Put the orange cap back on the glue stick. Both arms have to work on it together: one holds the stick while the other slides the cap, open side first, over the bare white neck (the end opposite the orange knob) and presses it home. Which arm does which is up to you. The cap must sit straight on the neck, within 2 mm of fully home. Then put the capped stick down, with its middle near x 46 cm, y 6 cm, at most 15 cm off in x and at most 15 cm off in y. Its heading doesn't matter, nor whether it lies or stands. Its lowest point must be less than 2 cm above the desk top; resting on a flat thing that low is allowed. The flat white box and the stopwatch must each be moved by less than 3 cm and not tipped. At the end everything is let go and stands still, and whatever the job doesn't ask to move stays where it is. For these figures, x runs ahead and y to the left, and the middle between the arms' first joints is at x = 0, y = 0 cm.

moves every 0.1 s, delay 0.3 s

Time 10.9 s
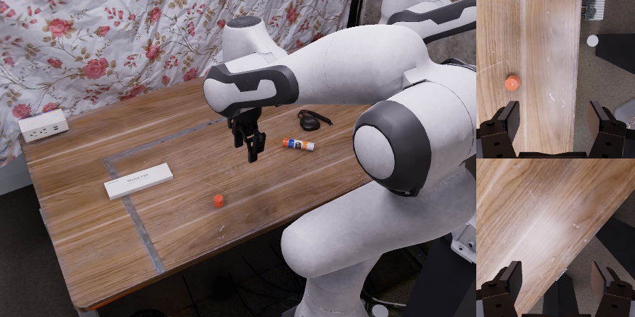C543 R592708526501600498593498464055e662599441 L499703467502600500551499414055e556602369

R479515507500481500500 L491519507
R480515506500481501500 L491519506
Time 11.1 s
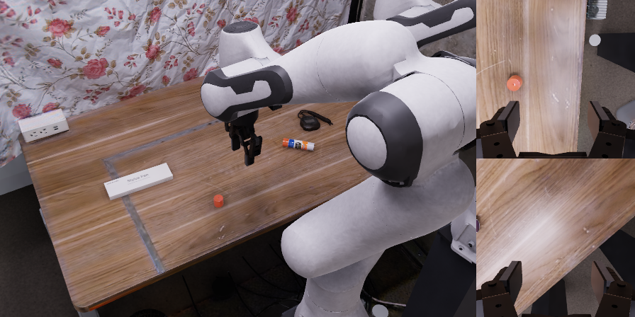C543 R587712528501600498598499481055e657598447 L497707468502600500551499414055e553600373

R480515507500481501500 L491519506
R479516506500481501500 L490518506
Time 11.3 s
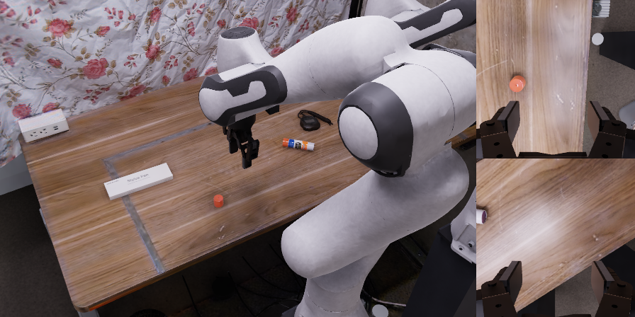C543 R584714529501600499600499492055e655598450 L496710469501600500550500413055e552600375

R478517506500481500500 L490518507
R478516506500481500500 L490518507
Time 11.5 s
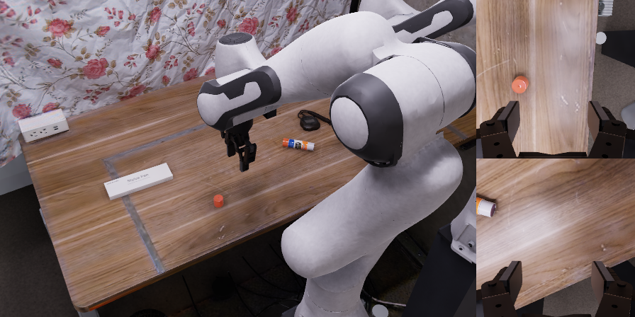C543 R580717530501600499600499507055e651598454 L494714471501600500550500413055e550599379

R479515507499481500500 L491518507
R479515507499481501500 L491518507
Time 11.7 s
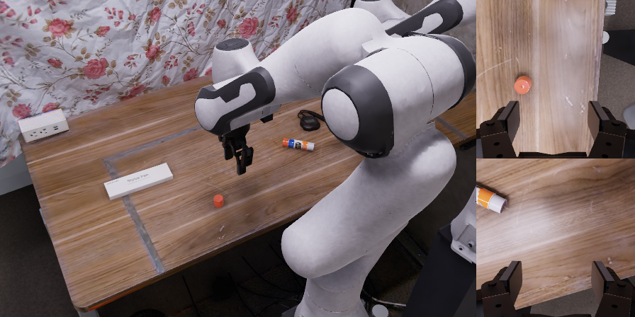C543 R575721531501600499598499521055e647598458 L492718472501600500550500413055e547598383

R478516506500481501500 L491518507
R478516505500481501500 L490519507
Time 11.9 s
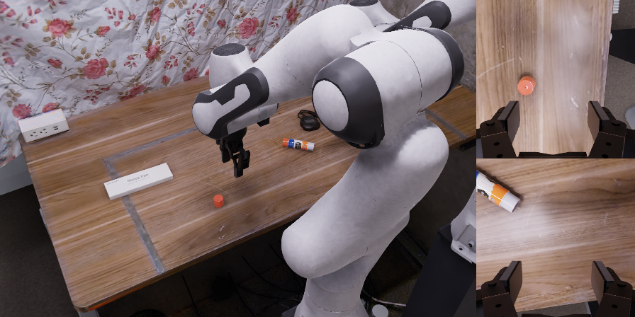C543 R570725532501600499592499539055e641599462 L490723474501600500550500413055e544598388

R479516505500481500500 L491518507
R479515507500481500500 L491518507
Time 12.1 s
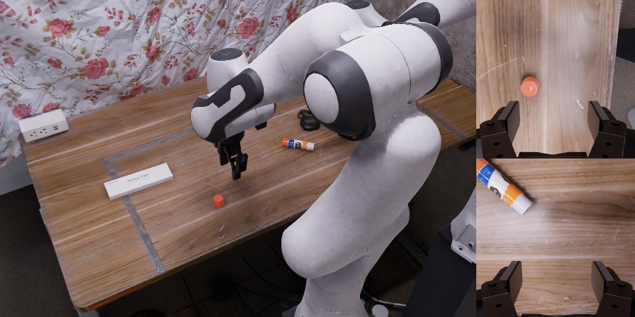C543 R567727533501600499587500549055e638600465 L489725475501600500550500413055e542598391

R478516507500481500500 L491518507
R478516506500481500500 L491518506500501501500
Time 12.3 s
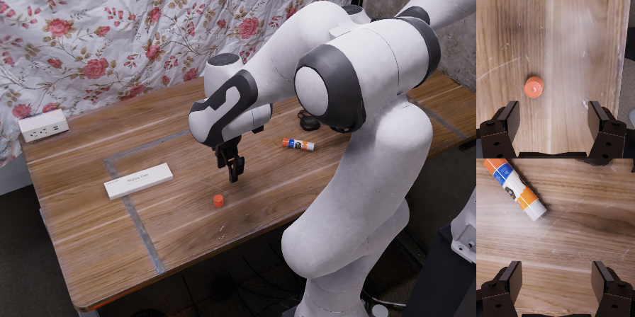C543 R562731534501600500579500561055e634602468 L487729476501600500550500413055e539598396

R479516506500481500500 L492517506
R481515506500482500500 L493514505
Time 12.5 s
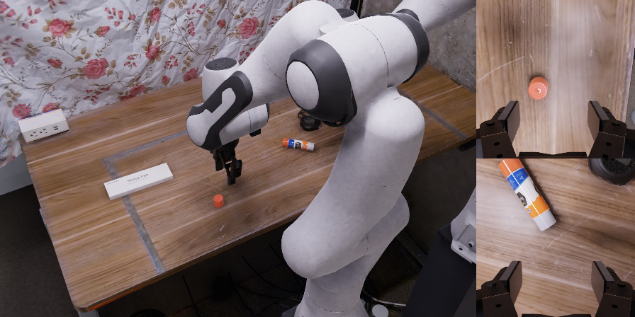C543 R557735536501600500567500574055e629604472 L485734478501600500550500413055e536599401

R484513506500485500500 L493512505
R487510505500489500500 L494510504
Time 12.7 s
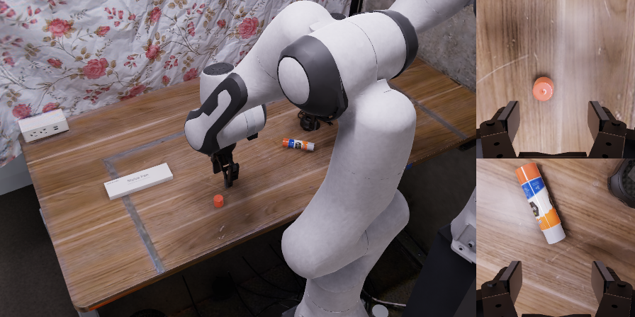C543 R554737536501600500559500581055e626606474 L484737479500600500549500413055e534600404

R493505503500494500500 L497506502
R495504502500495500500 L498504501
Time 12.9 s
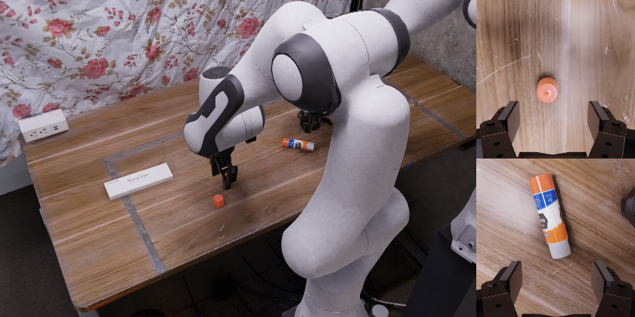C543 R549741537501600500545500589055e622608477 L483740480500600500549500413055e532601407

R495504503500494500500 L497504502
R493506503500494500500 L497506502
